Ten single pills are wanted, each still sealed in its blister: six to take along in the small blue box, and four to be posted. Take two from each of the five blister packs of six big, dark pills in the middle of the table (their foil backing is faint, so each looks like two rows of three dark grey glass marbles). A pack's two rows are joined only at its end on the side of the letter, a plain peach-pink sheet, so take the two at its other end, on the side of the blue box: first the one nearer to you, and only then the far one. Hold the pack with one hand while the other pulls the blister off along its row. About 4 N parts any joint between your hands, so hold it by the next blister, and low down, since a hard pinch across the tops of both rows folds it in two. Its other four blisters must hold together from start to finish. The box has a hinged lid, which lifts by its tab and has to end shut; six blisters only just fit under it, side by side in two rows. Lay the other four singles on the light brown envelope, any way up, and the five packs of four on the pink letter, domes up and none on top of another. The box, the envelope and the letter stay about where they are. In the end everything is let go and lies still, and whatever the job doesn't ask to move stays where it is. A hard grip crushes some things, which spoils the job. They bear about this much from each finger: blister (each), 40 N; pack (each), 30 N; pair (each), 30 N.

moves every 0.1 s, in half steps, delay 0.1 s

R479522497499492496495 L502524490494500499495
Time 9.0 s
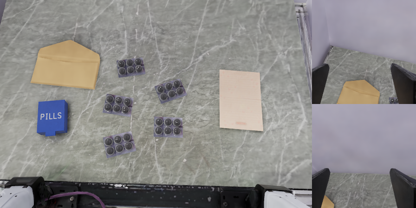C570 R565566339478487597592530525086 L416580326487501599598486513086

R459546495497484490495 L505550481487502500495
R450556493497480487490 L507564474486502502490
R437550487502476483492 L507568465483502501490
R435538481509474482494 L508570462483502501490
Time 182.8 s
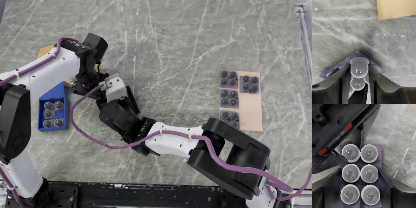C570 R469701325461551577589498546050 L464701327498600500530501596024

L501500502500500500489
L501500502500500500494
L501498502500500500494
L501500502500500500494
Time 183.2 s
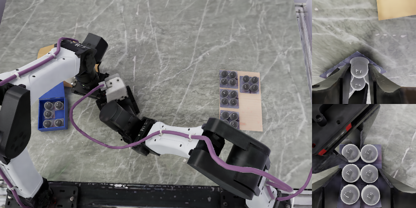C570 R469701325461551577589498546050 L464702327498600500530501596023

L501500502500500500504
L498498507
L495498512
L491498521
R500496503 L490494529
R500494503 L485490538
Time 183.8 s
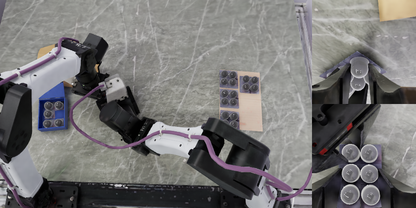C570 R470702324461551576589498546050 L465702326498600498529502596023

R500494503 L480486548
R498494501 L477466550510508502500
L476446552513514503500
L479436546513530503500
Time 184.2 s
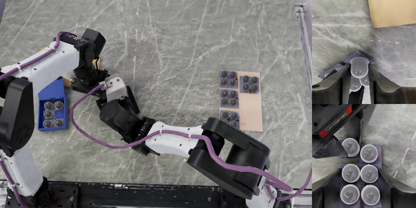C570 R470701325461551577589498546050 L463701330499600497529504596023

L483434530507546502500
L480444517504558505500
L473452512499562506500
L466458513499564506500
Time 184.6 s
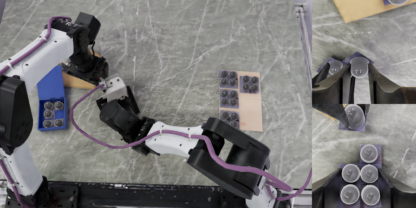C570 R470701325461551577589498546050 L461693337499600503545498589023

L465460514501566507500
L460464518502566506500
L459470519502568506500
L454478520502568506500
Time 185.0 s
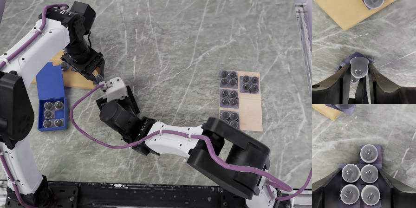C570 R470701325461551577589498546050 L457689339499600504567498574023

L453486521502568506500
L454496517502568506500
L457504518504568505500
L463514515505568503500
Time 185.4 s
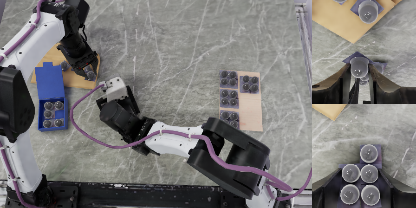C570 R470701325461551577589498546050 L451690341498600504585499553023

L469520519508568504500
L476528518510554502500
L481534511507538502500
L484536506504524502500
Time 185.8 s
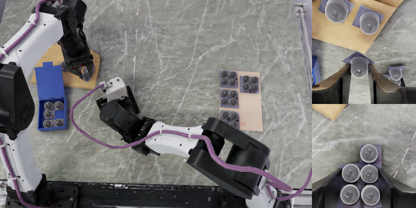C570 R470701325461551577589498546050 L446694343499600506596499527023

L485532507504516502500
L488524507504514502500
L491520508504510502500
L492520506503508500500
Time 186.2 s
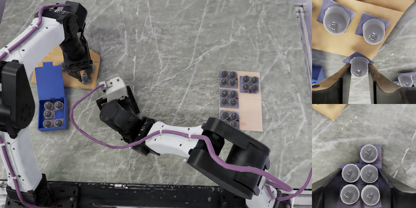C570 R470701325461551577589498546050 L445697342499600506597500523023

L493522504503506500500
L493522504503506500500
L494514502503506500500
L495508504503506500500
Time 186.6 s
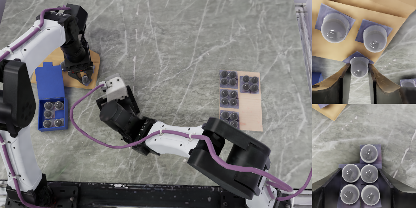C570 R470701325461551577589498546050 L445700342499600506598500522023

L495504504
L494502502
L494502499
L494502499
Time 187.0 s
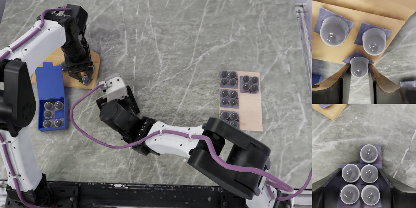C570 R470701325461551577589498546050 L445701343499600506598500521023

L494502499
L496498501
L497498503
hold
